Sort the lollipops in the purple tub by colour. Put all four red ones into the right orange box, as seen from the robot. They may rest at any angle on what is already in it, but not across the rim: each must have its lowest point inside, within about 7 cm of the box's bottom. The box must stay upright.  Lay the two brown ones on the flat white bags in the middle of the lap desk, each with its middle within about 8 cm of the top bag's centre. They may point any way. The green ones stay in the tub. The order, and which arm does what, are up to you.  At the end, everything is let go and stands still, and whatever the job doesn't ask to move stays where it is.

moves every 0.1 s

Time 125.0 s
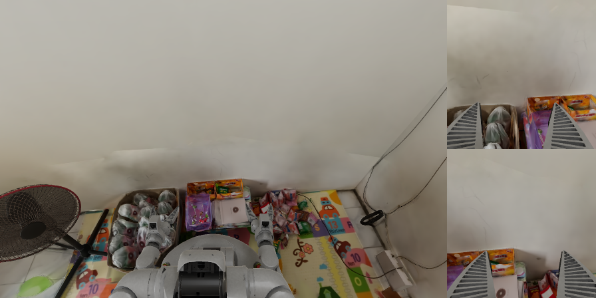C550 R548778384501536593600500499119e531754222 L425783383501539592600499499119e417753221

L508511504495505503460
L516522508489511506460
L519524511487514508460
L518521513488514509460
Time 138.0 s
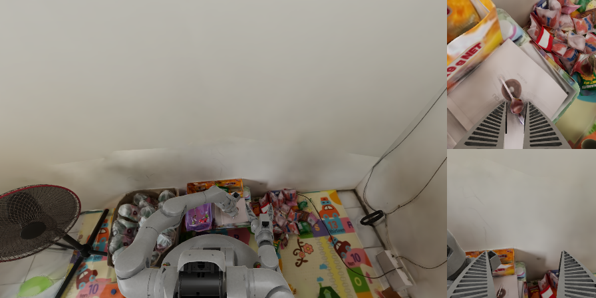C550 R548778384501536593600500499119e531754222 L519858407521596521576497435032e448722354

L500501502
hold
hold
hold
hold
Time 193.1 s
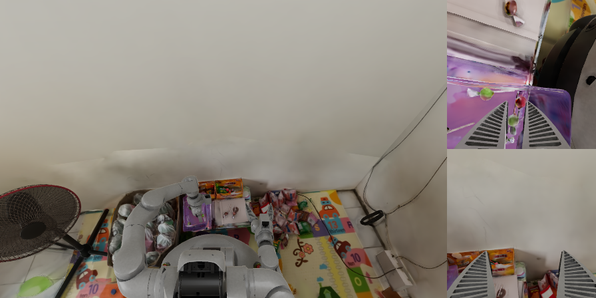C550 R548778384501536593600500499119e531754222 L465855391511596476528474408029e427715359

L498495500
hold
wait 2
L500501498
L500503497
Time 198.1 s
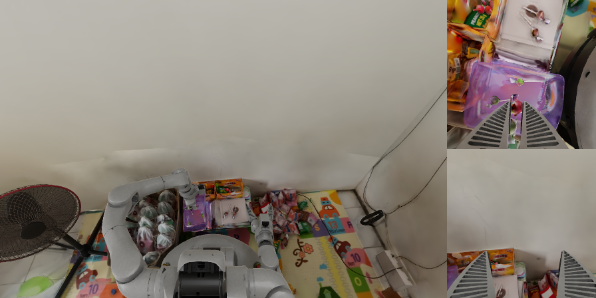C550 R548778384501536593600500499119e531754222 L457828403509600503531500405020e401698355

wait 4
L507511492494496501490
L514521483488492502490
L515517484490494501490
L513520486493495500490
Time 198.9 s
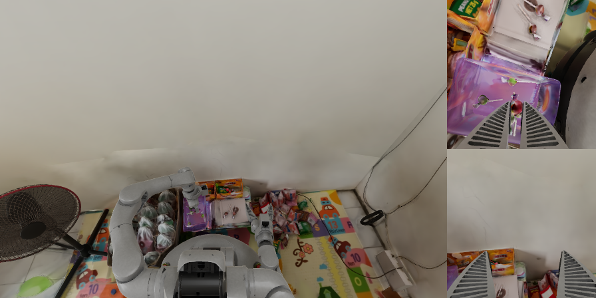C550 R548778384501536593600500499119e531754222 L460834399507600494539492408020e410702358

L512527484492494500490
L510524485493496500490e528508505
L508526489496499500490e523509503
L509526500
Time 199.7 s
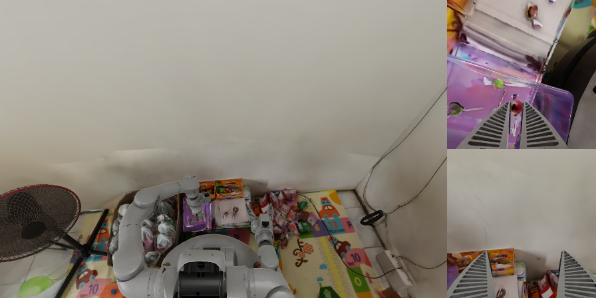C550 R548778384501536593600500499119e531754222 L462852393506599486543485411020e421712359

L504516497
L504513498
L503511499
L503510498
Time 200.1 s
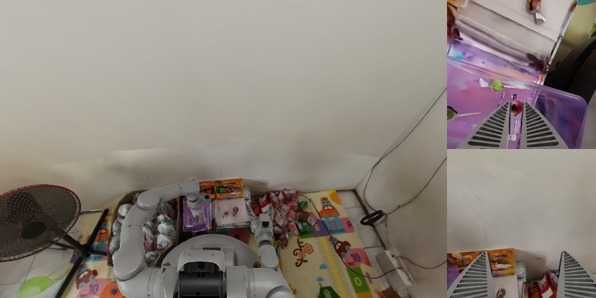C550 R548778384501536593600500499119e531754222 L462857393506599486543485411020e423715359

L503508498
L503507498
L503507499
L503507499
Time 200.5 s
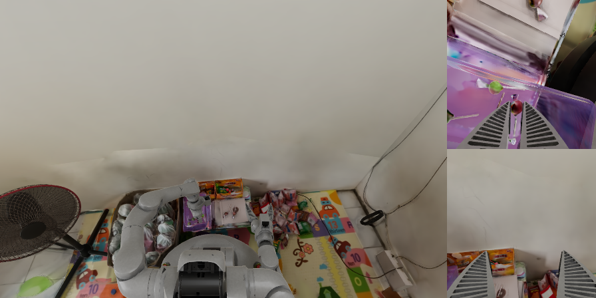C550 R548778384501536593600500499119e531754222 L462860392506599486543485411020e424717358

L504506498
L504505498
L503503500500500499514
L502501501500500499512
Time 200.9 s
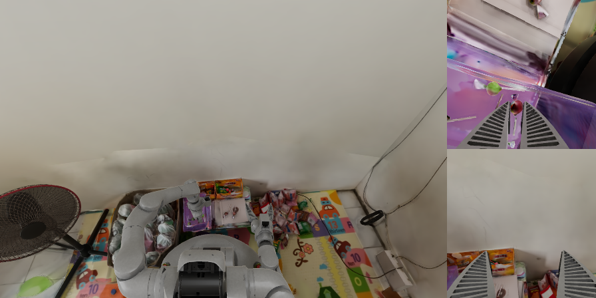C550 R548778384501536593600500499119e531754222 L463861392507599486543484411025e424718358

L502501500500500499509
L503501500
L503500500
hold
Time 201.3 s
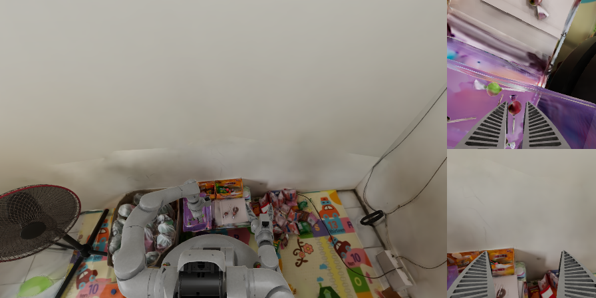C550 R548778384501536593600500499119e531754222 L463862392507599486543484411029e424718358

hold
hold
hold
hold
L498502500
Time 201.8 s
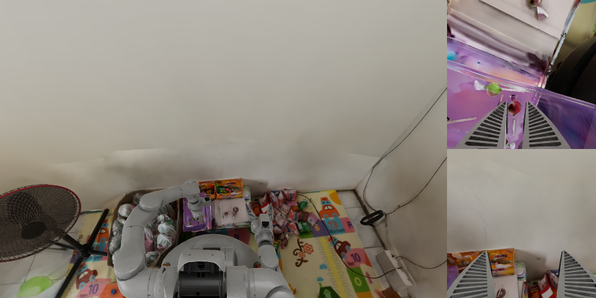C550 R548778384501536593600500499119e531754222 L463862392507599486543484411029e424718358

L496505501
L495504501500500501479
L496502501501500501479
L498501500501500501489
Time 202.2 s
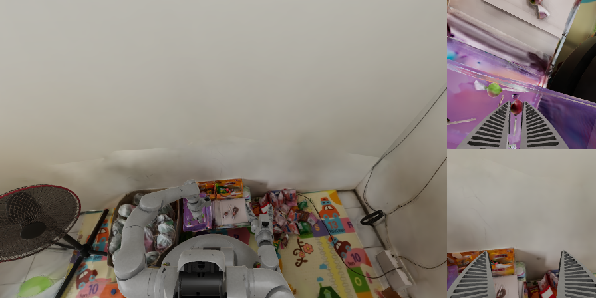C550 R548778384501536593600500499119e531754222 L463863392508599486543484411021e424718358

L497501500500500501489
L497501499499500501489
L496490501
L496479503
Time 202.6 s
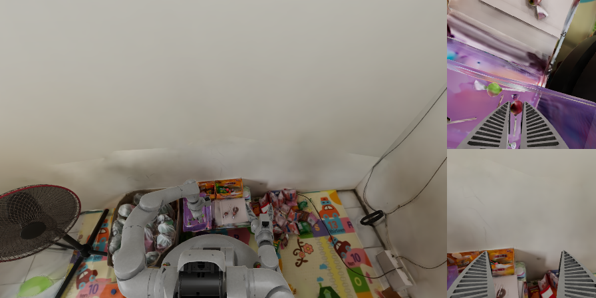C550 R548778384501536593600500499119e531754222 L463861392507599486542484411021e423717358

L493463508502500500490
L491453513505501500490
L486447518508502500490
L485446520510502500490
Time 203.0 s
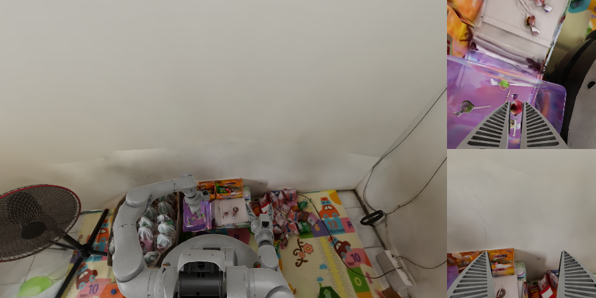C550 R548778384501536593600500499119e531754222 L461843397509599493540490409021e412706358

L484449521511502500490
L484453519510503500490
L488472512506501501490
L493489506
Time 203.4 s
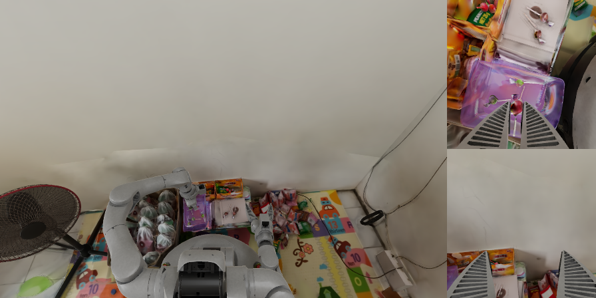C550 R548778384501536593600500499119e531754222 L458828403509600503537500407021e401697356

L496499500
L496499500
L497499500
L497500500
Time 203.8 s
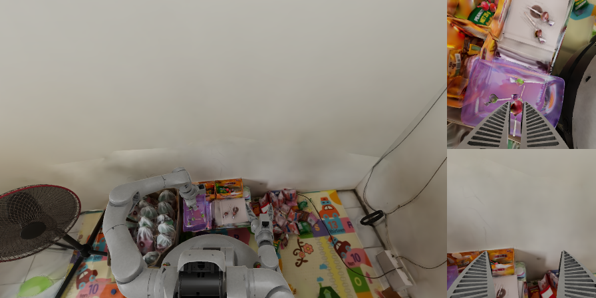C550 R548778384501536593600500499119e531754222 L457828403509600503537500407021e401697356

L498500501
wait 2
L510499511503502499490
L520498522507503497490
L525498526508503496490
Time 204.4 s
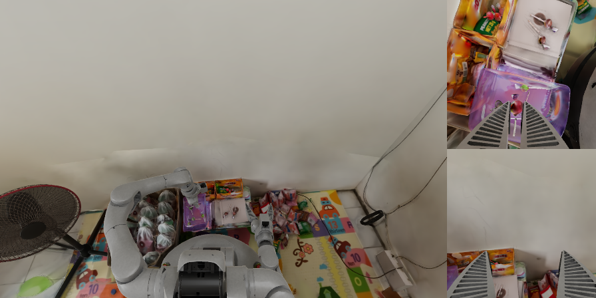C550 R548778384501536593600500499119e531754222 L461827408511599509535504407021e403698356

L526500525507503497490
L528500527508503497490e515501505
L531499528508504496490
L520499517505502497490
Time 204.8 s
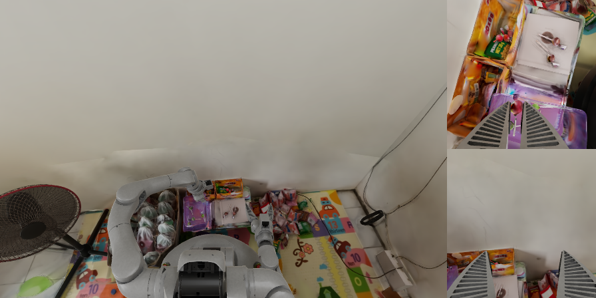C550 R548778384501536593600500499119e531754222 L470827417515597518532512406021e407699358

L520498518505502497490
L524499523507503497490
L530499528508504497490
L520500516505502498490
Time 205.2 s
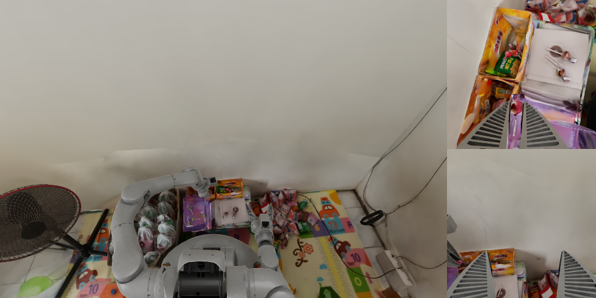C550 R548778384501536593600500499119e531754222 L478827426518595525530519407021e412700359

L520499516505502497490
L524499522507503496490
L530499527508504496490
L520500516505503498490
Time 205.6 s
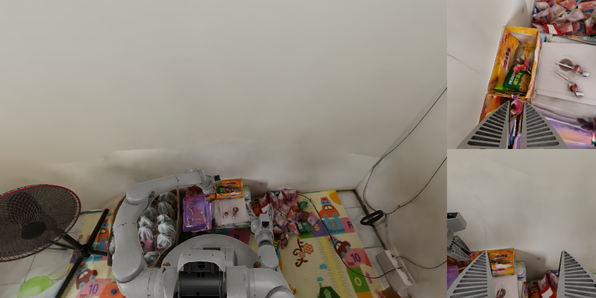C550 R548778384501536593600500499119e531754222 L486826434523592533528526408021e416702360

L521500516505502498490
L524499523507503497490
L530499526508504496490
L520500515505502497490
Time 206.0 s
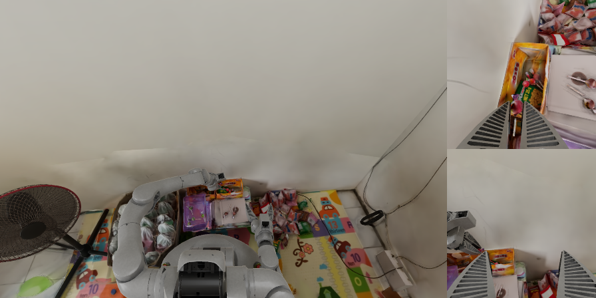C550 R548778384501536593600500499119e531754222 L494825443527588540526533409021e421705360

L519505515505502498490
L523508522506503497490
L527510523507504497490e521520498
L518522512504503498490e519525496
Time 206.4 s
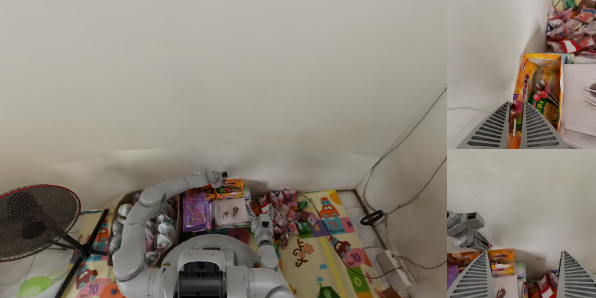C550 R548778384501536593600500499119e531754222 L501828452530583546524540412021e427710360

L509534502
L504536500
L505521499
L505517498
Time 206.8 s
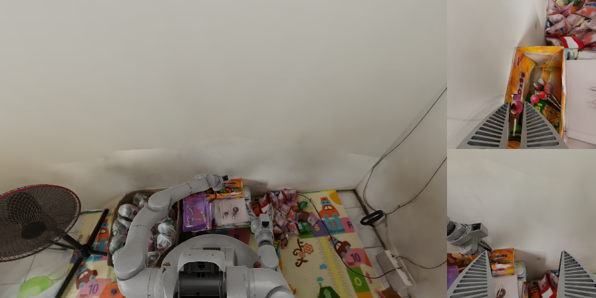C550 R548778384501536593600500499119e531754222 L502838453531583546524540412021e434717358

L503517500
L502519499
L503515498
L503512498
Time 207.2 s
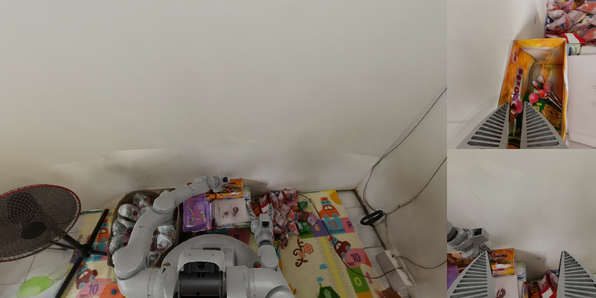C550 R548778384501536593600500499119e531754222 L502844453531583546524540412021e438721357

L503510498
L503509498
L503508498
L503507498
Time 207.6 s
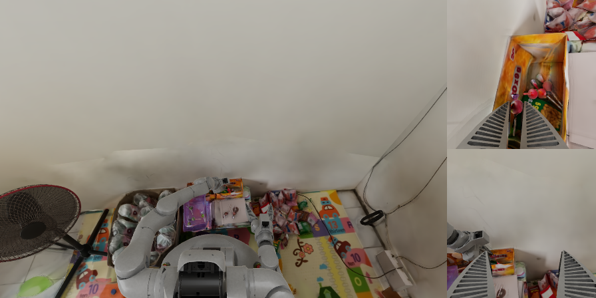C550 R548778384501536593600500499119e531754222 L502847454531583546524540412021e441723356

L503507498
L503505498
L503504498500501500514
L503503499500501500510
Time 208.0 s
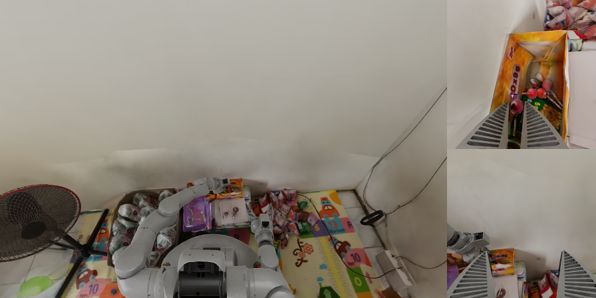C550 R548778384501536593600500499119e531754222 L502848454531583546524540412025e443724355

L503503498500501499508
L503502498e497503500
L502501498
L502502497
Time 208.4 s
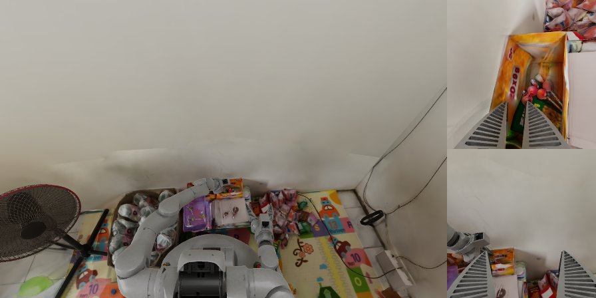C550 R548778384501536593600500499119e531754222 L503849453532583546524540412029e443724355

L500502498
hold
hold
hold
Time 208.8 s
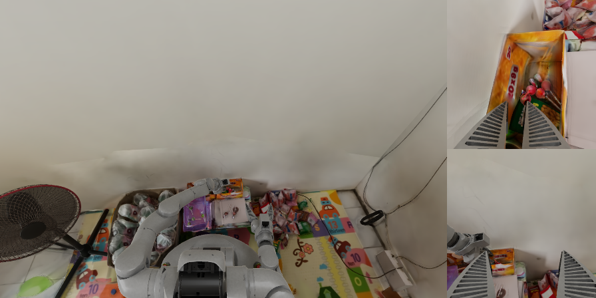C550 R548778384501536593600500499119e531754222 L503849453532583546524540412029e441724355

hold
L499480498
L497460496
L490444497
L488439496
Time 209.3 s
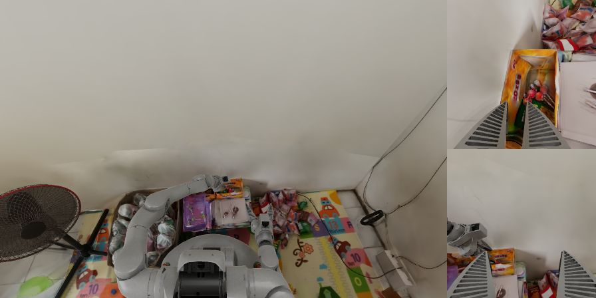C550 R548778384501536593600500499119e531754222 L503834450533583545523539411029e428716358

L488438491
L489439488
L490441485e465478497
L490442483e469482495
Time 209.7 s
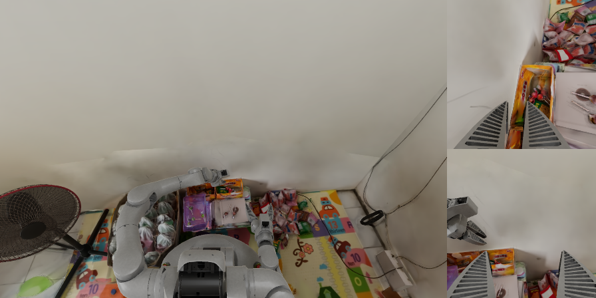C550 R548778384501536593600500499119e531754222 L501810444533582546524540411029e414705359

L490470487
L493492495
L497500500
hold
